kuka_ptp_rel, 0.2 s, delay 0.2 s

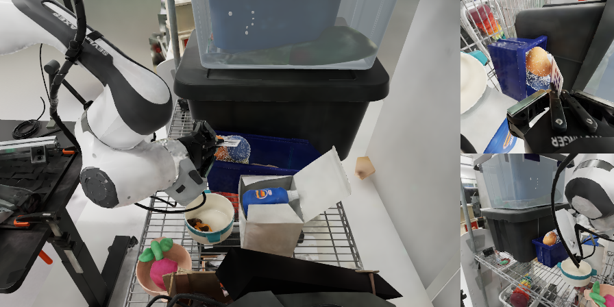R joints -14 45 0 -91 82 115 -55, 748 29 212, 40 83 -39, -2 43 90, 3. Camera 831 -564 693, -7 75 -65, 100 9 0

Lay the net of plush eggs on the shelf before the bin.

PTP_REL {A1 2.91, A2 -5.45, A3 -1.60, A4 -1.62, A5 -4.31, A6 3.25, A7 4.83}
GRIP(0.0)
